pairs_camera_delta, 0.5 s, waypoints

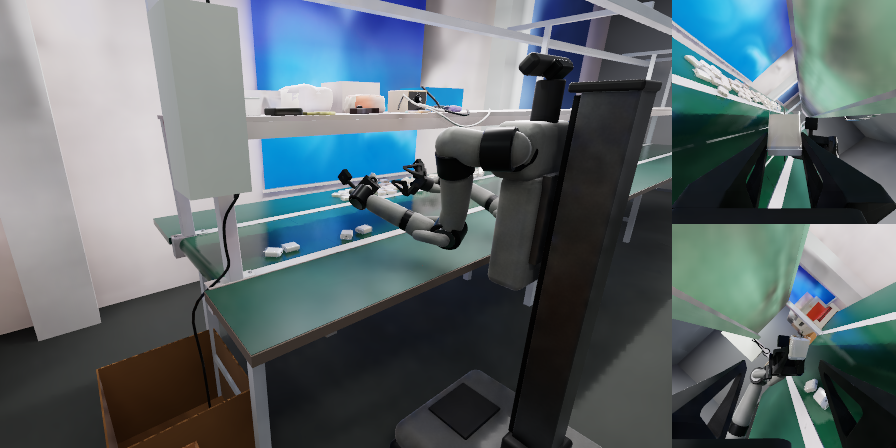R 246 -187 1371, -94 -24 -26, -35 50 79, 89. L 132 -156 1339, 36 -47 80, 51 -62 -60, 39. Camera 442, 0 -95 -31

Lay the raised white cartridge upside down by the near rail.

R: position x=-6 y=-2 z=-2 rotation rx=-0.1 ry=-0.3 rz=-0.7 grip=+1 | L: position x=+49 y=-23 z=-4 rotation rx=+10.0 ry=+11.4 rz=-2.6 grip=-39
